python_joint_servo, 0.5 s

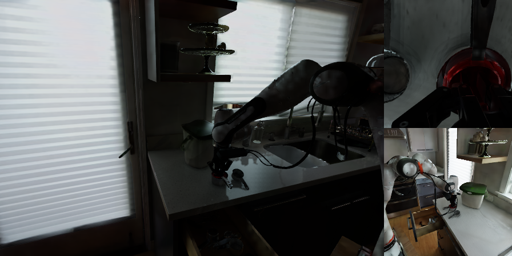R joints -3 25 2 -110 0 135 16, 624 -11 34, -1 1 -100, 30 96 1, 18. Camera 52 613 543, 76 -59 -29, -61 -80 3
arm.servo_j([-0.057, 0.428, 0.037, -1.926, -0.007, 2.364, 0.276])
arm.gripper.move(0.018)

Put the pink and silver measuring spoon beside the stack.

arm.servo_j([-0.056, 0.413, 0.035, -1.952, -0.012, 2.382, 0.279])
arm.gripper.move(0.006)
